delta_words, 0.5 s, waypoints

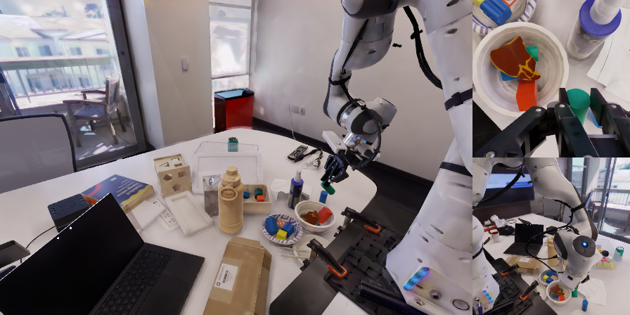R 356 506 749, -40 92 4, -1 -5 100, 28. Camera 667, 1 48 88, 100 -1 0

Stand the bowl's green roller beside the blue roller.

R right 70 down 24 away 68 tipnear 11 ccw 20 tipleft 25 close 28
